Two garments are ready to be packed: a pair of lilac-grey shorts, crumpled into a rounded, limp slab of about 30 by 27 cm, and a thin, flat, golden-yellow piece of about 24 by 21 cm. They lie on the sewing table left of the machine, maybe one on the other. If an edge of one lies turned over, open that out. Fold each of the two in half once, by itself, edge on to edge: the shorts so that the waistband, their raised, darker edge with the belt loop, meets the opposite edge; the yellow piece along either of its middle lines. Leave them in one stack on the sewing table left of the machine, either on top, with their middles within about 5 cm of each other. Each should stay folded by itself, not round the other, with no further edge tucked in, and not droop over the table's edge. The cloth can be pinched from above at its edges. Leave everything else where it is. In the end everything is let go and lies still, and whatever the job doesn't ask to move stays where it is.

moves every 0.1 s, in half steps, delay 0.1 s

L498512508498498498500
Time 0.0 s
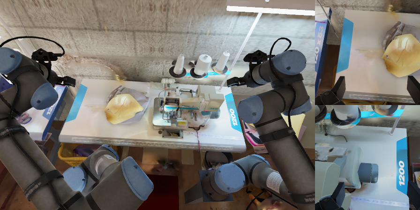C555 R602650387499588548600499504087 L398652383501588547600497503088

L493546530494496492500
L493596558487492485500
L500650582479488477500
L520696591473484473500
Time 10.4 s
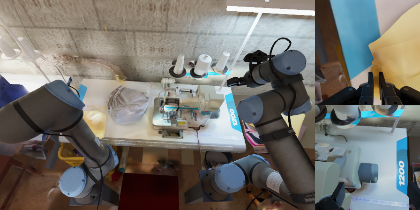C555 R602650387499588548600499504087 L362750389500600499597500478009

L474500501
L476496503500502502515
L478492501500502500515
L482476503500502500530
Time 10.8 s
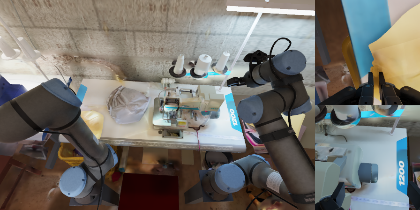C555 R602650387499588548600499504087 L357750389500600500597500476013

L492464502500502500522
L504442508500500502525
L511432512500500502515
L527414521502500502509
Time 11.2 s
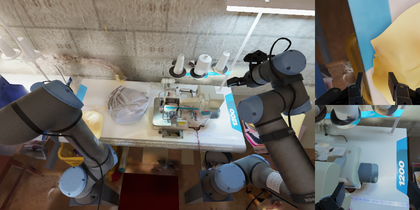C555 R602650387499588548600499504087 L356744389500600499597499475044

L537404528
L529432523
L511468512
hold
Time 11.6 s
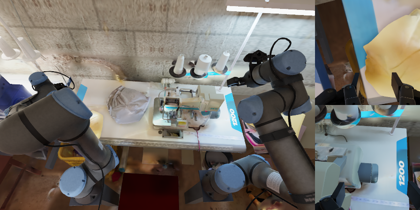C555 R602650387499588548600499504087 L361730393500600500597500475048

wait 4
L505498514500502500500
L520498543500510504500
L550498588500520508500
L582498628503530512500
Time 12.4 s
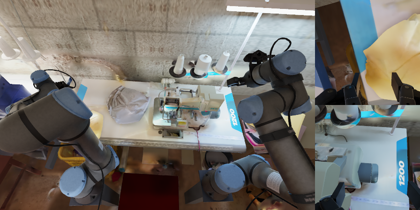C555 R602650387499588548600499504087 L363729397499600500596502471048

L619498657505538514500
L656502669507544516500
L690504669509546518500
L714508658511544516500
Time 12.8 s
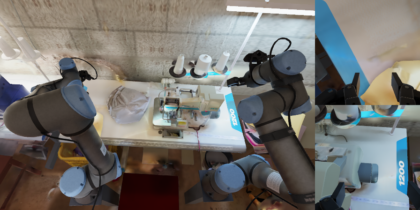C555 R602650387499588548600499504087 L386729425490599505585511449048

L720510634511540514500
L707512605510534510500
L674512572508528508500
L614510539504518506500
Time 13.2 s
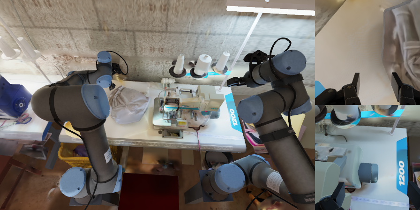C555 R602650387499588548600499504087 L424730449485598516569522431048

L553506516502508504500
L512504503
hold
L500504498
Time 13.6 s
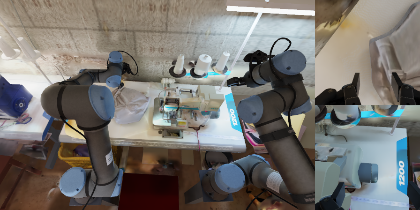C555 R602650387499588548600499504087 L435730452484597519565525428048

L500504498
L500504498
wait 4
L500508500
L500516502
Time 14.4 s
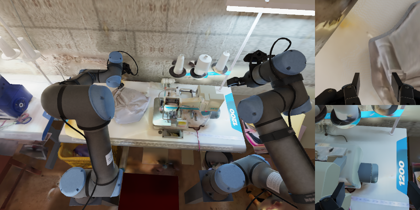C555 R602650387499588548600499504087 L434731452483597518565525428048

L500520504
L500518504
L500514502
L500514502
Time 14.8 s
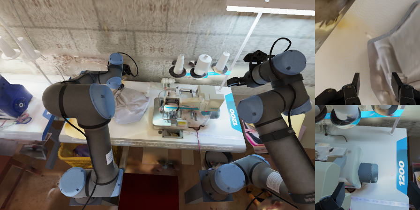C555 R602650387499588548600499504087 L434734453483597518565524428048

L500512502
L500512502
L500508502
L500508502
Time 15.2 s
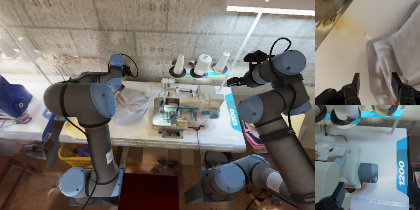C555 R602650387499588548600499504087 L434737453483597518565524428048

L500508502
L500508502
L500506502
L500506500
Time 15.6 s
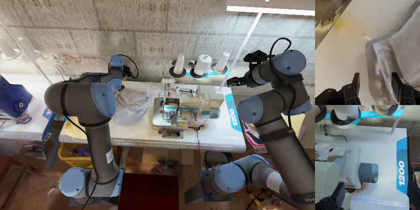C555 R602650387499588548600499504087 L434738453483597518565524428048

L500506500
L500506500
L500504502
L500504502
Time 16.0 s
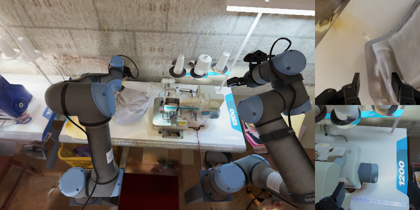C555 R602650387499588548600499504087 L434739453483597518565524428048

L500504502
L500504502
L500504502
L500506500
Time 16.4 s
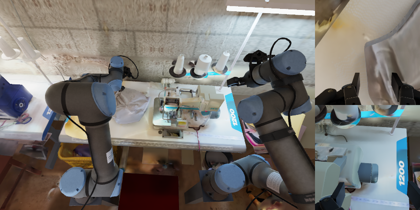C555 R602650387499588548600499504087 L434740453483597518565524428048

L500506500
L500504500
L500502502500498500460
L500500500500498500460
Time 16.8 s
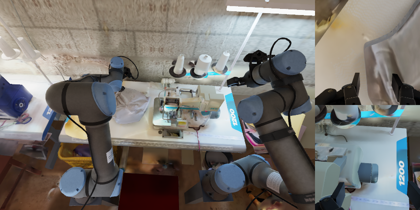C555 R602650387499588548600499504087 L434741453483597518565525428048

L500500500500500500460
L498498502500500500467
L498498502500500500482
L498498502500500500493
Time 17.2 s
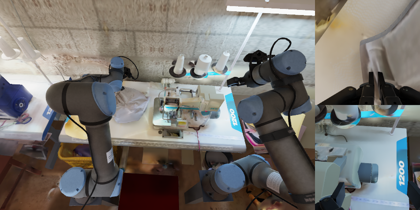C555 R602650387499588548600499504087 L434741453483597518565524428004

hold
hold
hold
hold
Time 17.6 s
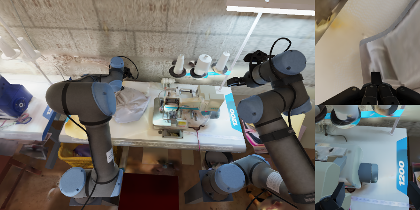C555 R602650387499588548600499504087 L434741453483597518565524428000

hold
hold
hold
hold
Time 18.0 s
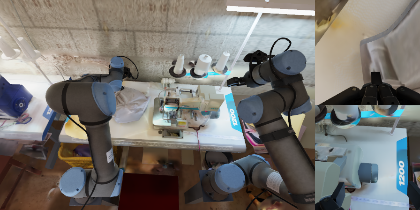C555 R602650387499588548600499504087 L434741453483597518565524428000

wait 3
L502494500494500492516
L502488500485500487516
L500484504481502481532
L500488506481502483520
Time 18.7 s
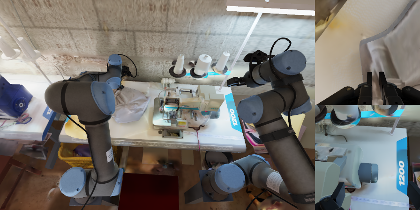C555 R602650387499588548600499504087 L435740453489599512566517427014

L500494508481502483531
L500494508481502485520
L498496506490502490516
L500500502496500496500
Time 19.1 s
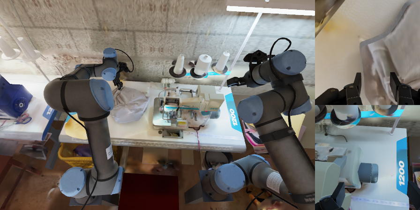C555 R602650387499588548600499504087 L434738455499600501566501425046

hold
hold
hold
hold
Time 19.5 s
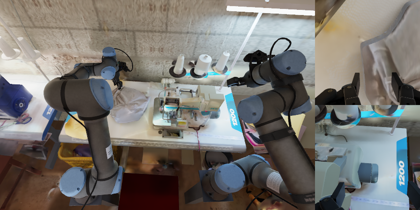C555 R602650387499588548600499504087 L434738455500600500567500425049

hold
hold
L500502500500500500488
L500504500500500500488
L500506502500500500488
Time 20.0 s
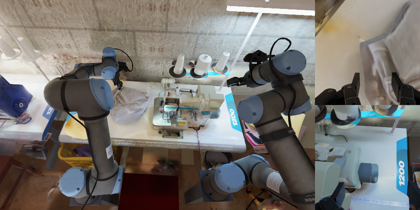C555 R602650387499588548600499504087 L434738455500600500567500425043

L498506502
L498504504
L498502504
L498504504
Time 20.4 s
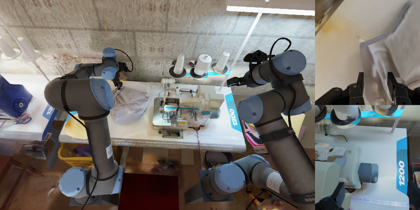C555 R602650387499588548600499504087 L434739455500600500567500425037

L498502506
L498504504
L498504504
L498504502
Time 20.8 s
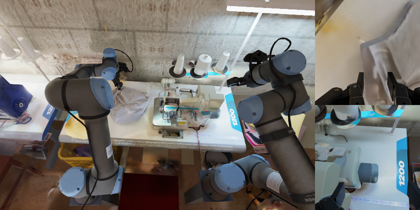C555 R602650387499588548600499504087 L434740455500600500567500425037

L498506500
L498504500
L498506502
L498506502
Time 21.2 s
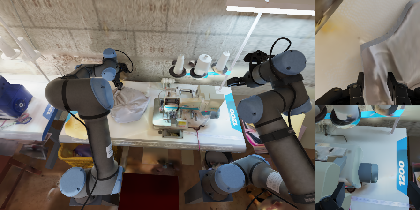C555 R602650387499588548600499504087 L434741455500600500567500425037

L498506502
L498504500
L498506500
L498506500
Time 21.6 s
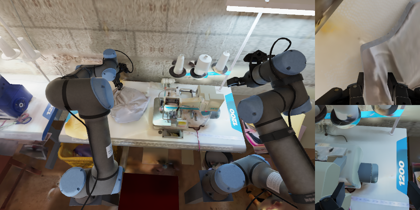C555 R602650387499588548600499504087 L434742455500600500567500425037

L498506502
L500500500
hold
hold
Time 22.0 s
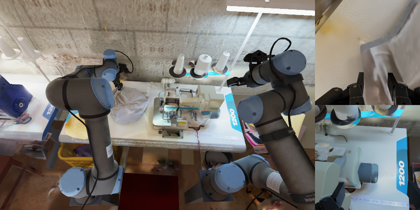C555 R602650387499588548600499504087 L434743455500600500567500425037

hold
L500492500
L500486500
L500486502500500500464
L500488504502500500464
L500492504502500500464
L500494502502500500479
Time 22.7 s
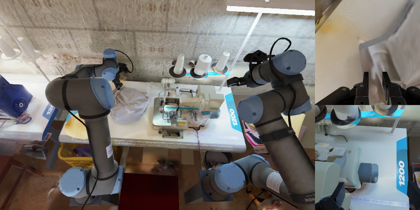C555 R602650387499588548600499504087 L434742455500600500567500425016

L500496502500500500492
L500496502500500500492
L500496502500500500492
hold
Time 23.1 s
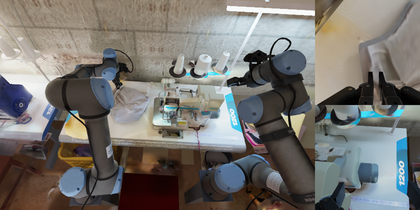C555 R602650387499588548600499504087 L434741455500600500567500425009

hold
hold
hold
hold
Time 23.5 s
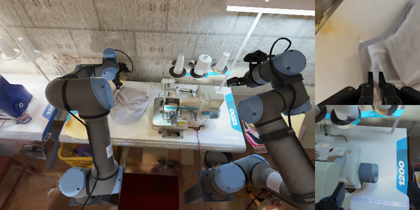C555 R602650387499588548600499504087 L434741455500600500567500425009

hold
hold
hold
hold
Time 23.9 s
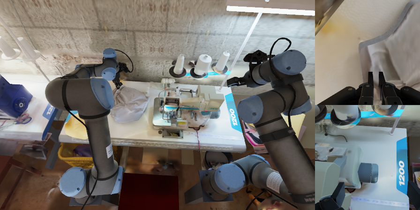C555 R602650387499588548600499504087 L434741455500600500567500425009

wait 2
L506498510506512504492
L513494519510522508492
L515494519510526508492
L515496517510526508492
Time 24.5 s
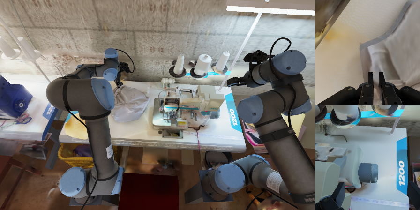C555 R602650387499588548600499504087 L436740458497600505558506419009

L517496519512528507492
L515498515510524508492
L517492513512526507492
L519488513514530507492
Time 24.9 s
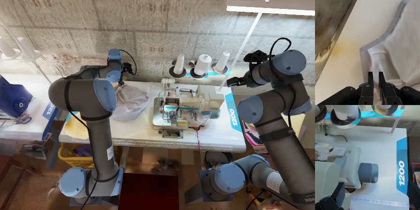C555 R602650387499588548600499504087 L439739462494599513545514412009

L524476507520536507492
L524466499522532507492
L521452479526524507492
L521444467528520507492
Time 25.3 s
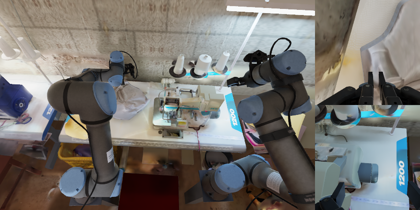C555 R602650387499588548600499504087 L443734463494596526527527408009

L517438445530512507492
L517438433532508507492
L511456441524502505492
L506474458516500503492
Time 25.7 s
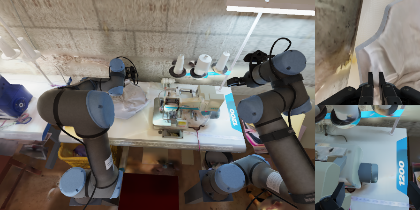C555 R602650387499588548600499504087 L446722453493589545519546413009

L505488472510500504492
L505490468510500502492
L505490470510500502492
L505488470510500502492
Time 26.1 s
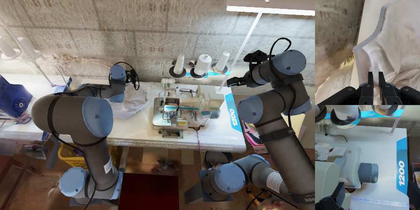C555 R602650387499588548600499504087 L447719448491585552518553417009

L503492476508500502492
L503494474508502502492
L503498472510500502492
L506496466510500504492
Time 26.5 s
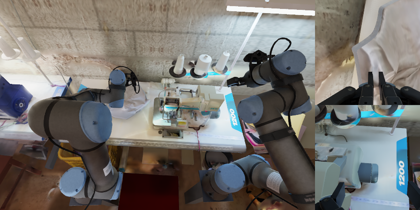C555 R602650387499588548600499504087 L448717443491581558517558421009

L506498466510500504492
L504496466510502502492
L505498468510502502492
L503498474508500502492
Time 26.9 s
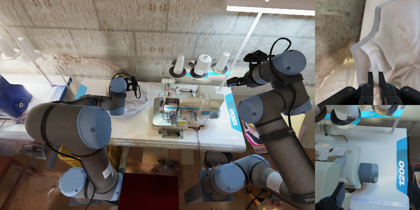C555 R602650387499588548600499504087 L449715437490577563516564425009

L505502474508500502492
L505504470510500502492
L506506466510500502492
L504506466510500504492
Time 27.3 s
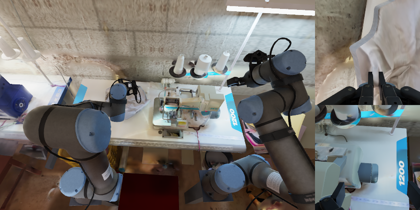C555 R602650387499588548600499504087 L450715432489572568515569429009

L505506468510500504492
L504506466510500504492
L505506472506500502492
L503512472506500502492
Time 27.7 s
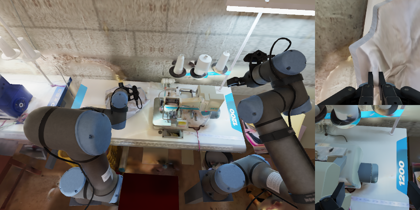C555 R602650387499588548600499504087 L451715427488567573514574434009

L503512472508500502492
L505516468510500502492
L505518468508500502492
L505518468508500502492
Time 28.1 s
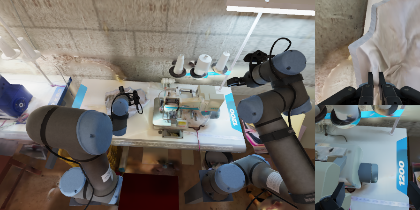C555 R602650387499588548600499504087 L452716422488563577514578439009

L505518468508500504492
L503516474508500502492
L503518474506500502492
L503520474508500502492
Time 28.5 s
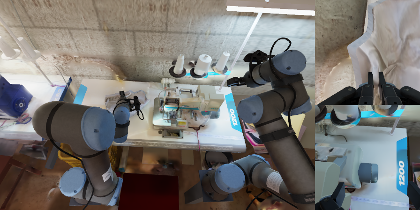C555 R602650387499588548600499504087 L453718417487558581513582444009

L505524470508500504492
L503524472508500504492
L503524472508502504492
L503524472508502504492
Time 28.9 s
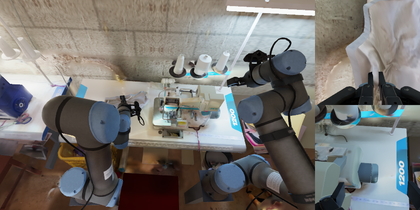C555 R602650387499588548600499504087 L454721412487552584511585449009

L503520476506500502492
L503520476506500502492
L503524476508500502492
L503530474508500504492
